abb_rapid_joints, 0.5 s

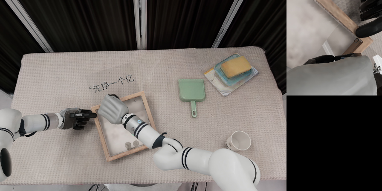R joints 84 -114 11 -53 -51 36 -60, 478 131 86, 30 10 -95, 50 83 25, 0, tips 10 101 105, -1 106 137, -7 86 89, -22 89 75, -39 89 66. L joints -69 -89 40 -41 115 48 -183, 459 203 74, 5 -100 -9, 29 10 -95, 43, tips -30 91 123, -21 128 146, -5 80 81, 14 85 86, 29 89 67. Camera 212 4 871, 39 1 -92, 0 -100 -1
T_ROB_R: MoveAbsJ [83.8,-114.2,10.7,-52.6,-51.2,36.0,-60.0], vmax, fine, tool0;
T_ROB_R: g_MoveTo 0.0;
T_ROB_R: Set_thumb [9.8,101.4,104.8];
T_ROB_R: Set_index [-0.8,106.4,136.7];
T_ROB_R: Set_middle [-7.3,85.8,88.7];
T_ROB_R: Set_ring [-21.6,89.3,74.7];
T_ROB_R: Set_little [-38.9,89.1,66.0];
T_ROB_L: MoveAbsJ [-68.9,-88.6,40.3,-41.1,115.4,47.7,-182.5], vmax, fine, tool0;
T_ROB_L: g_MoveTo 43.3;
T_ROB_L: Set_thumb [-30.2,91.5,123.3];
T_ROB_L: Set_index [-20.8,127.9,146.1];
T_ROB_L: Set_middle [-5.3,79.5,81.2];
T_ROB_L: Set_ring [13.8,84.9,85.6];
T_ROB_L: Set_little [28.6,88.9,67.0];

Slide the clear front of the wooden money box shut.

T_ROB_R: MoveAbsJ [79.9,-113.8,8.8,-62.9,-46.8,43.1,-69.0], vmax, fine, tool0;
T_ROB_R: Set_index [-0.8,106.2,136.6];
T_ROB_L: MoveAbsJ [-68.9,-88.6,40.3,-41.1,115.5,47.5,-182.4], vmax, fine, tool0;
T_ROB_L: g_MoveTo 0.0;
T_ROB_L: Set_thumb [-30.0,91.0,123.9];
T_ROB_L: Set_index [-20.8,128.0,146.1];
